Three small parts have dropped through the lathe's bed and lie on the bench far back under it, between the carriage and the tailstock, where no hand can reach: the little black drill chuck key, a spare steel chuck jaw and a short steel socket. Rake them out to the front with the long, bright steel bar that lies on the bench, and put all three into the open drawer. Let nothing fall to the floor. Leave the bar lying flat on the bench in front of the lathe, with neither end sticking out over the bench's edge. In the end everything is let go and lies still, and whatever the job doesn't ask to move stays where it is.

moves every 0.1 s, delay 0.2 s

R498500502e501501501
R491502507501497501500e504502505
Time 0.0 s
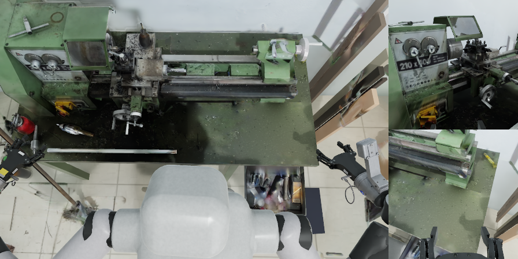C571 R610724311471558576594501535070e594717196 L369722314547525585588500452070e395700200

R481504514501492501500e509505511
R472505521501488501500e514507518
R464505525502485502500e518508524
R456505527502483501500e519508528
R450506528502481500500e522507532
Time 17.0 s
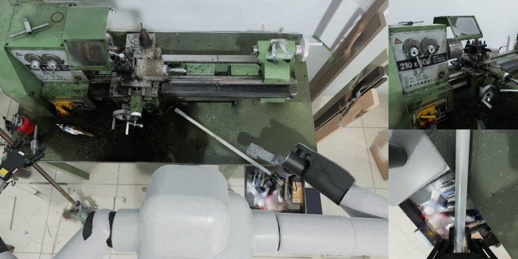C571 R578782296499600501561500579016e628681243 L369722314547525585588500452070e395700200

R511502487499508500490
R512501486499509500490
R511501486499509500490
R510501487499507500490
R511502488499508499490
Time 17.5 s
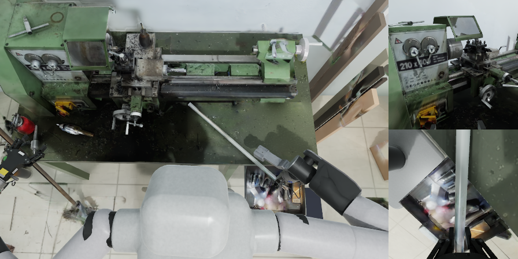C571 R583782290499600501571500571016e627681234 L369722314547525585588500452070e395700200

R511502487499511499490
R511501486500512500490
R508500490500509500490e497489488
R506500490500512500490e498488493
R507501487499516499490
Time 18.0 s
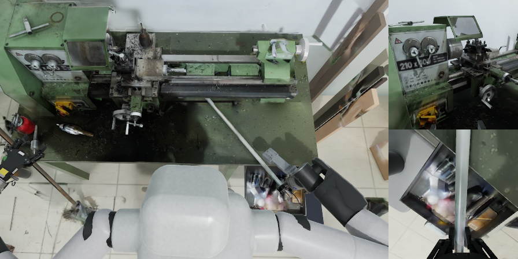C571 R587782285499600501582500558016e626681225 L369722314547525585588500452070e395700200

R503502490499518499490
R497501497500518499490
R492500505501513499490e504498515
R490500509501508499490e506496523
R489501507500506499490
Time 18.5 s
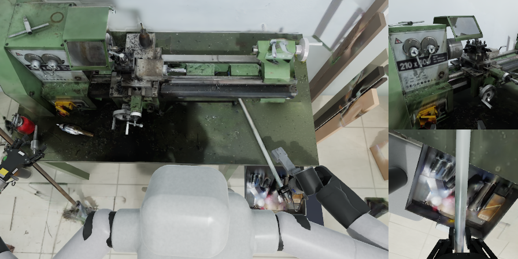C571 R586782283499600500595501531016e625679224 L369722314547525585588500452070e395700200

R489501506500506499490
R491501506500504499490
R491501507500503499490
R490501508500504500490
R489501510500504500490
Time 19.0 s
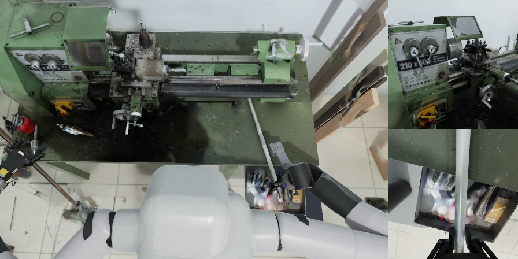C571 R581782287500600500598500521016e627679234 L369722314547525585588500452070e395700200

R490501510500504499490
R490501510500503499490
R490500510500503500490
R494500507
R495501509501502499490
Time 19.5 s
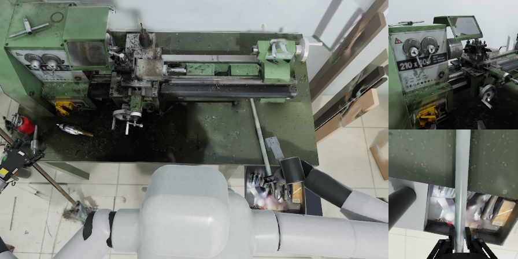C571 R575782291499600499599501514016e628681243 L369722314547525585588500452070e395700200

R493501512502503499490
R492500514502502500490
R492500513501502500490
R492500514501503500490
R492500514502503500490
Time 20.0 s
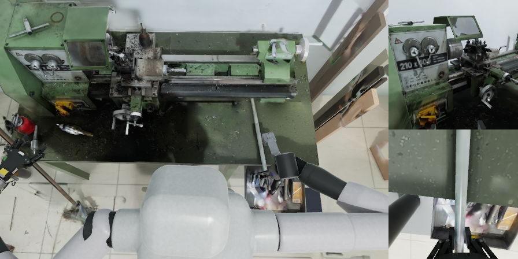C571 R571783296499600501600501509016e628681250 L369722314547525585588500452070e395700200

R494500512
R496500513502501499490
R497500515503501499490
R498500517503501500490
R498500517503500500490
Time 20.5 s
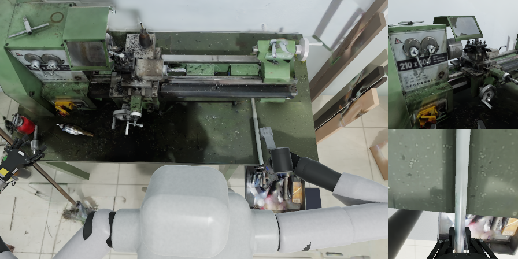C571 R568783302500600504600500506016e627682257 L369722314547525585588500452070e395700200

R498500517504501500490
R497500517504501500490
R498500513
R499500513502500500490
R501500515503499500490
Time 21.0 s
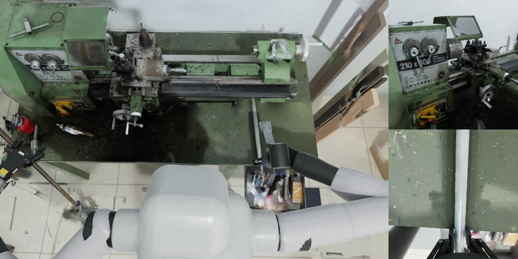C571 R567783309499600509600500505016e627682261 L369722314547525585588500452070e395700200

R502500517504499499490
R501499517503499499490
R500499516503499500490
R501500515503499500490
R502500513
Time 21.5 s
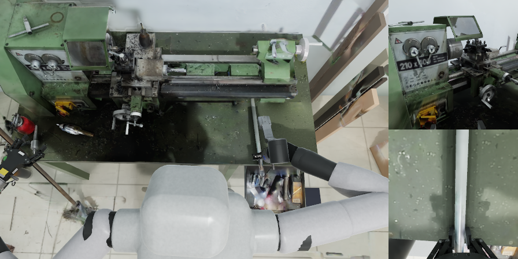C571 R567783316499599513600500506016e626683264 L369722314547525585588500452070e395700200

R501500510502500500490
R501500509e500504499
R502500509502499500490
R503501507
R503501506501500500490
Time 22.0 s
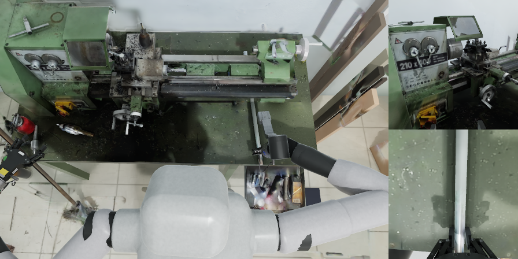C571 R567782321498599517600500507016e626683265 L369722314547525585588500452070e395700200

R503501506
R502501506502500500490
R502501506
R502501505
R502501505501499499490
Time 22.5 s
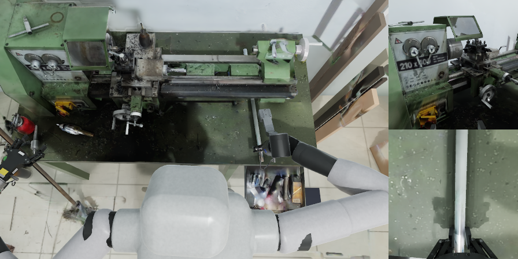C571 R567782324498598519600501508016e626684265 L369722314547525585588500452070e395700200

R501501504
R501501503
R502501503
R502501504
R501500504
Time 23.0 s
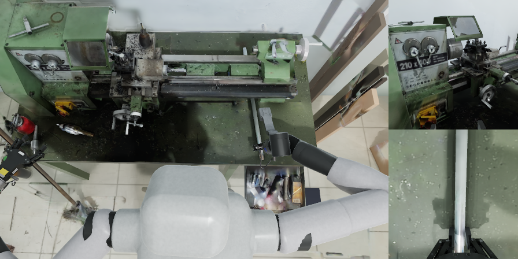C571 R568782326498598520600500508016e625684266 L369722314547525585588500452070e395700200

R501500504501500500490
R501500504
R502500505
R502500505501500500490
R502500505
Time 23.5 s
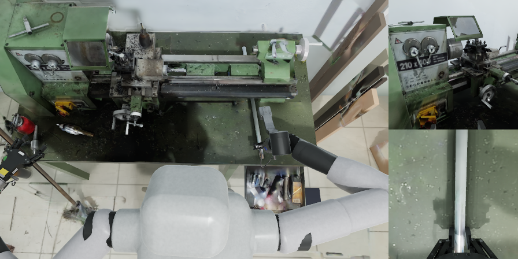C571 R568783327498598520600500509016e625684266 L369722314547525585588500452070e395700200

R502500504501499500490
R502500503
hold
hold
hold
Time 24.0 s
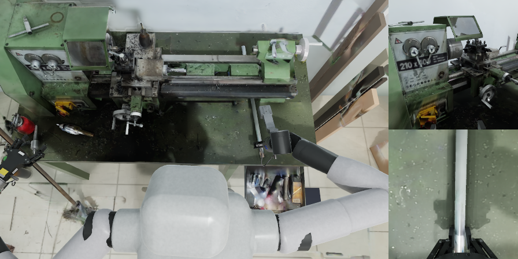C571 R568783328497598521600501510016e625684266 L369722314547525585588500452070e395700200

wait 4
R505500504501497500490
R509500507502494500490
R512500508502493500490
R513500507501492500490
R512500506501493500490
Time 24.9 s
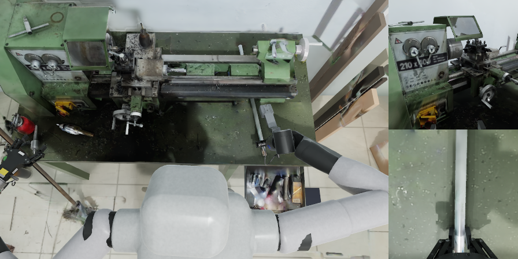C571 R571783331496597523598500517016e626683264 L369722314547525585588500452070e395700200

R512500506501493500490
R512500506501492500490
R514500506501491500490
R509500503500495501490
R509501503500496501490
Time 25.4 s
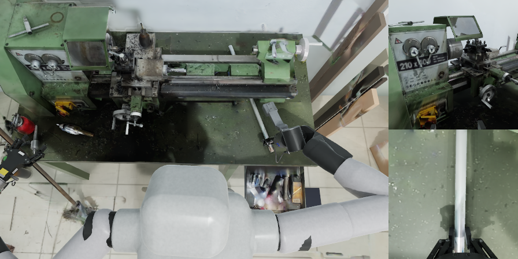C571 R577782334492597525594499533016e627683261 L369722314547525585588500452070e395700200

R511501504500492500490
R514501505499491500490
R508501503499495500490
R509501503500495500490
R510501504500492500490
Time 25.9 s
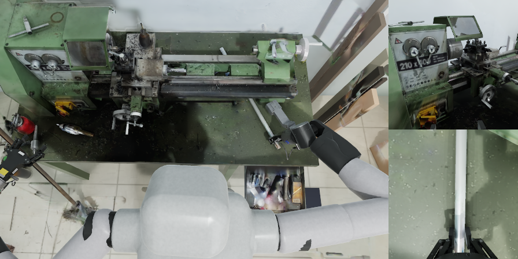C571 R583782337489597523590500543016e627682259 L369722314547525585588500452070e395700200

R513501505499491500490
R509501503499495500490
R508501503500495500490
R509501504500491500490
R511501505499491500490
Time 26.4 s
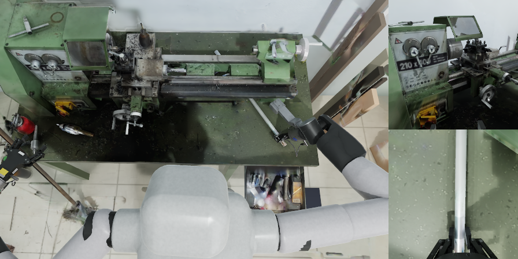C571 R588782339486597522584500554016e627682259 L369722314547525585588500452070e395700200

R511501506499490500490
R511501506500489500490
R509501505500491500490
R509501505500490500490
R510501506499488500490
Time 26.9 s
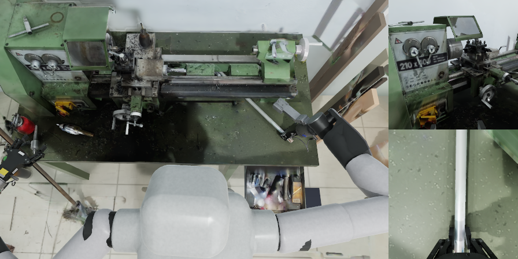C571 R594782342483597519573499568016e627681261 L369722314547525585588500452070e395700200

R506501504499492500490
R506501506500491500490
R507501506499487500490
R508501506498485498490
R507501507498485496490
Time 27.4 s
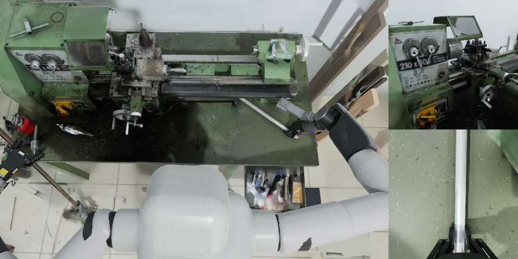C571 R598782345479597515558500582016e626681265 L369722314547525585588500452070e395700200

R505501506497486496490
R504501505497486496490
R504502504498485495490
R502502502498485495490
R501501499498485495490
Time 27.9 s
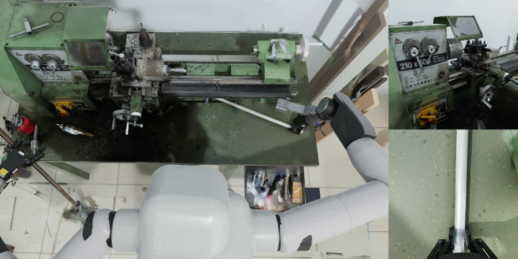C571 R602782348484598507535499594016e623680272 L369722314547525585588500452070e395700200

R502501498498485495490
R502501495498485496490
R502501494499485496490
R502501492499487498490
R500501490499488500490
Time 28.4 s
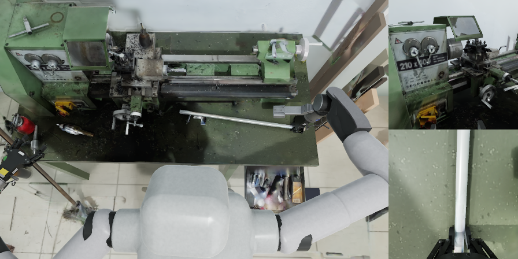C571 R604782347491600501509499600016e622679275 L369722314547525585588500452070e395700200

R502502490500490500490
R502502489500492500490
R502501489499494500490
R501501491499495500490
R500501494499500500490
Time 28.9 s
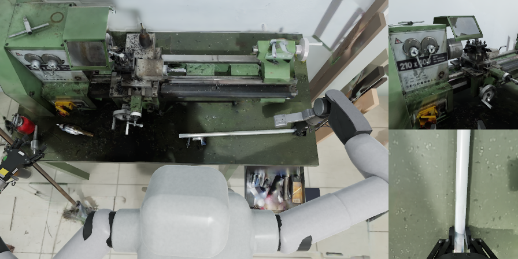C571 R605782343491600500492499600016e623678273 L369722314547525585588500452070e395700200

R499501496499504500490
R499501498500507500490
R499502499500508500490
R499501499500505501517
R499501499500501501517
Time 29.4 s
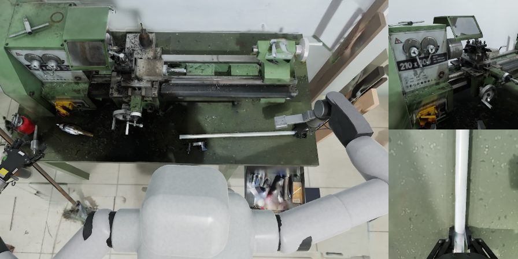C571 R605783342492600500499500600016e623678272 L369722314547525585588500452070e395700200

R499501499500500500515
R499501498
R499501498
hold
hold
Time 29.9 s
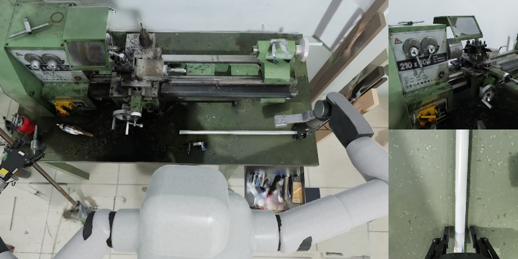C571 R605783342492600501500499600032e624678271 L369722314547525585588500452070e395700200

R499495499
R499489499
R499485500
R498484501
R497484502
R498487502
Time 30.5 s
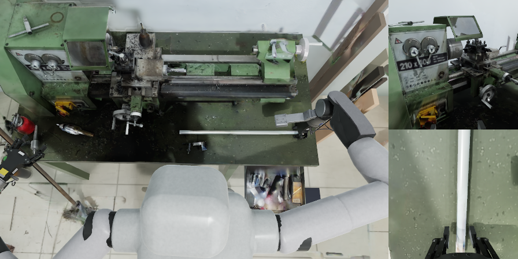C571 R604778341492600500500500600032e624677270 L369722314547525585588500452070e395700200

R499493502
R500498501
hold
hold
R492499504500500501500e499500504
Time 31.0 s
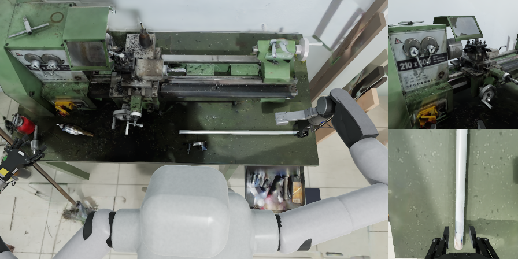C571 R604775341491600500500500600032e624677270 L369722314547525585588500452070e395700200

R469498514503501503500e495499512
R438497524505501506500e491498523
R410495526506500509500e485498533
R391495520505500509500e479499539
R382497505502501508500e474501543
R380499487499499507500e469504544
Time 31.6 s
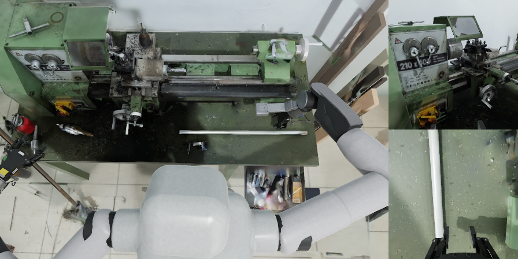C571 R572772353481598510506491599032e618676281 L369722314547525585588500452070e395700200

R389501469497498504500e466506542
R403502454495496501500e464507538
R420503445494494498500e464508533
R440503446495494496500e467508527
R459502454496494496500e474507519
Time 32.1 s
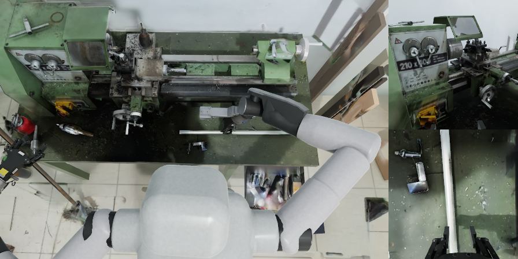C571 R521772339476597506507496600032e605678299 L369722314547525585588500452070e395700200

R476501470497495498500e484505511
R490501487e493503505
R497501496
R499501498
R499501498
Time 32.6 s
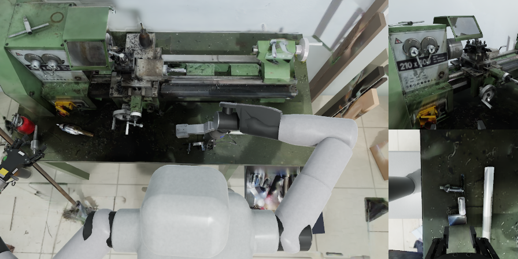C571 R510772327479598501501500600032e596680305 L369722314547525585588500452070e395700200

R499501498
hold
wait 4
R500504500500497497520
R500507501500493494520
R501509502501491492513
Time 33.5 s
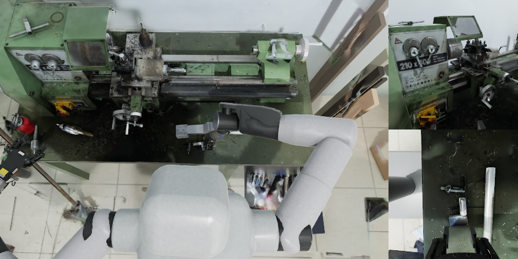C571 R510773326480598500499500600039e594680307 L369722314547525585588500452070e395700200

R501509503501491492500
R501511502501495495500e482488508
R501513503e489493505
R503512503
R502511502
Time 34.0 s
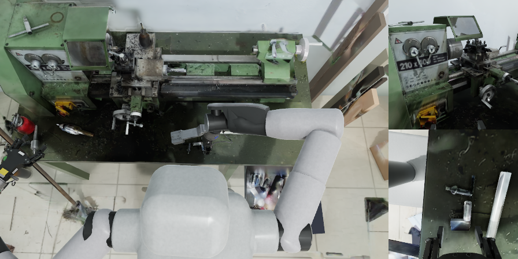C571 R510778326490599499488500599051e587677311 L369722314547525585588500452070e395700200

R501512501
R502509500
R502506500
R501505501e496494502
R501504501500500500460e496493501
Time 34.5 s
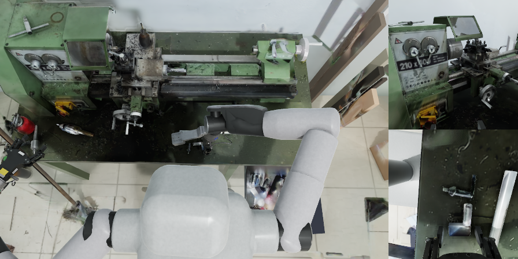C571 R510782327490599499488500599051e585677312 L369722314547525585588500452070e395700200

R502501502500499500460
R503501501500500500461
R503501501500500499466
R502500501500500499466
R502501501500500499466
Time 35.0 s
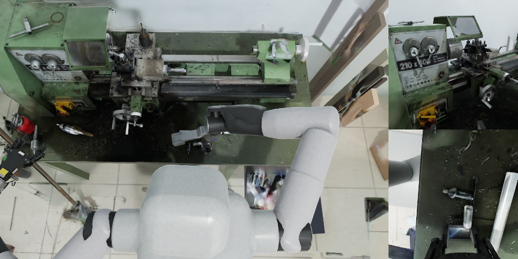C571 R509783327489599499488500599035e584676312 L369722314547525585588500452070e395700200

R502495501500500501490
R502488501500500502490
R502484501500501503490
R500483502500500504490
R499482502500500504490
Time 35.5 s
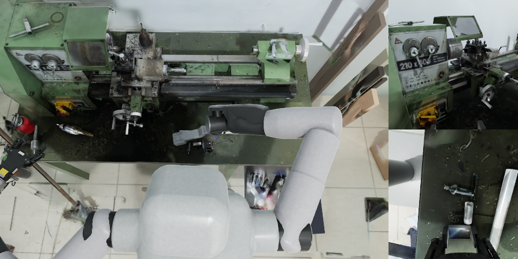C571 R511780327488599498488501599035e586674311 L369722314547525585588500452070e395700200

R500482503501500504490
R499487502
R499493502
R498496501
R498497501
